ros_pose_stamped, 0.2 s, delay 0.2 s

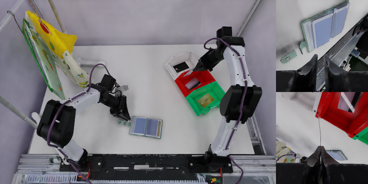R 430 -258 174, 27 32 -91, -66 -62 -42, 0. L 212 86 70, -12 -68 -72, -12 -71 69, 12. Camera -134 2 972, 48 3 -88, 1 -100 -3
right_pose: {position: {x: 0.4300, y: -0.2577, z: 0.1744}, orientation: {x: -0.898, y: 0.384, z: -0.065, w: 0.204}}
right_gripper: {position: 0.0004}
left_pose: {position: {x: 0.2123, y: 0.0860, z: 0.0696}, orientation: {x: 0.925, y: -0.076, z: -0.033, w: 0.370}}
left_gripper: {position: 0.0119}

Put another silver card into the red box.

right_pose: {position: {x: 0.4422, y: -0.2812, z: 0.1649}, orientation: {x: -0.896, y: 0.410, z: -0.063, w: 0.160}}
right_gripper: {position: 0.0000}
left_pose: {position: {x: 0.2138, y: 0.0854, z: 0.0708}, orientation: {x: 0.925, y: -0.077, z: -0.031, w: 0.370}}
left_gripper: {position: 0.0120}
